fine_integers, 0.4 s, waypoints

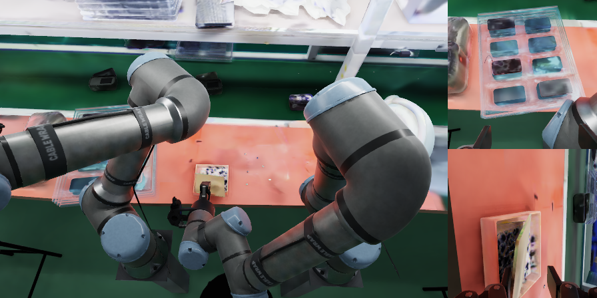R 209 108 69, 84 -3 -54, 54 -2 84, 40. L 114 512 380, 48 -2 -87, -1 -100 2, 88. Camera -196 24 954, 54 3 -84, 3 -100 -2
20935,10783,6928,16425,15789,8634,4021,11350,51181,37972,30225,-123,7816,8752

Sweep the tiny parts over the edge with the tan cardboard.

21096,10776,7762,16367,15732,8685,52,11329,51187,37987,30227,-122,7809,8754
